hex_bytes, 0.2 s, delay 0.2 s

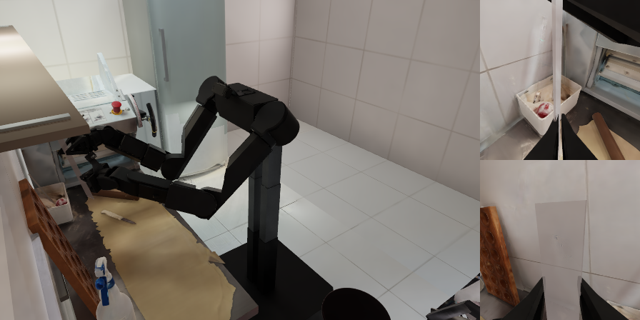R -613 554 1082, -48 4 -88, -86 17 48, 35. L -578 664 1087, -92 19 34, 32 -11 94, 3. Camera 867, 0 48 88, 100 0 0

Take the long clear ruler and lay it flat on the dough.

80280E8017F380281AB9380280D8057FF8087F0FFF
